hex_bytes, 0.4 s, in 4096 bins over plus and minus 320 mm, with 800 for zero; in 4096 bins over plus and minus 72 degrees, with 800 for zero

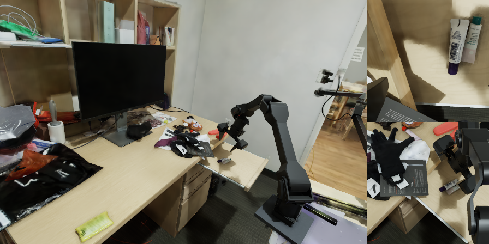R 302 554 970, -23 95 19, 63 30 -72, 86. Camera 591, 4 41 91, 99 -11 0

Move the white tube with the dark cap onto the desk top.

8268398407F0801844000
